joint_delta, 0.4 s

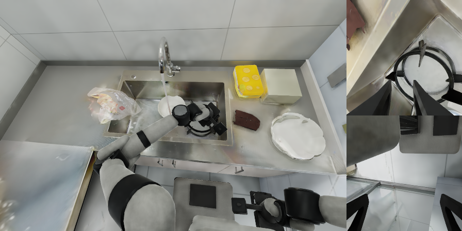R joints -89 65 -125 -147 40 56 -21, 47 -138 281, -36 6 -93, 93 -7 -37, 89. L joints -31 43 -49 -114 -37 -4 -62, 437 5 250, 15 -41 -90, -59 69 -42, 26. Camera 120 101 933, 43 14 -89, 10 -99 -10

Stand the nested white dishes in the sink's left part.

L459261420577415471439501
